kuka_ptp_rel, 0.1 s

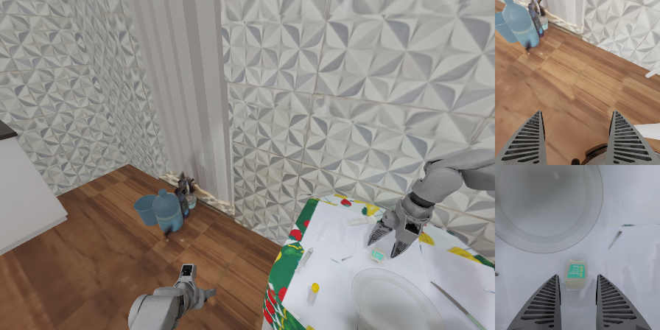R joints 23 -69 -94 -65 -28 54 48, 491 -453 54, 6 8 -99, 57 82 10, 66. L joints 67 0 0 -102 0 54 -1, 442 218 -152, 51 -2 -86, -1 -100 2, 119. Base. Camera 47 23 692, 84 1 -54, 0 -100 0

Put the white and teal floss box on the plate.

R: PTP_REL {A1 -0.22, A2 0.09, A3 0.00, A4 0.08, A5 -0.33, A6 -0.18, A7 -0.46}
R: GRIP(67.7)
